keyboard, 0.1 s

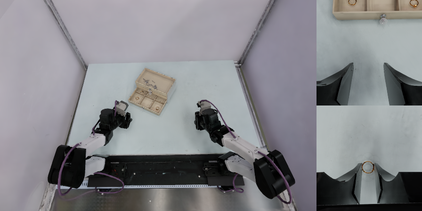R 196 908 434, -24 63 74, 96 6 26, 20. L -213 912 466, 41 50 76, 88 0 -47, 52. Camera 972, -3 86 51, 100 3 0

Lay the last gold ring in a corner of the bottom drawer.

R> a9 r8 w2 k1 e2 j1 x20
